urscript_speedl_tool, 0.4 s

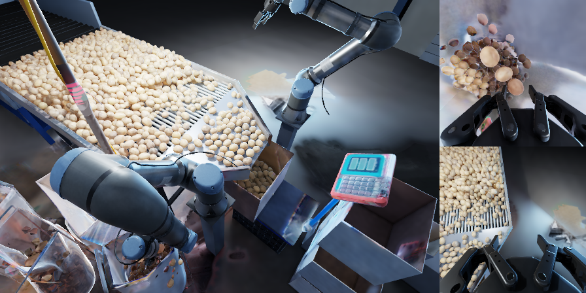R 215 472 1304, -38 87 32, 65 1 76, 87. L -302 1074 281, 1 97 26, 21 -25 94, 54. Camera 1110, -1 76 65, 100 1 0

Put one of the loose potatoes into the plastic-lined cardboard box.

speedl(in_tool([0.000, 0.000, 0.000, 0.00, 0.00, 0.00]), a=5) # right
rq_move(0) # right
speedl(in_tool([0.034, 0.058, -0.167, 0.00, 0.00, 0.00]), a=5) # left
rq_move(98) # left
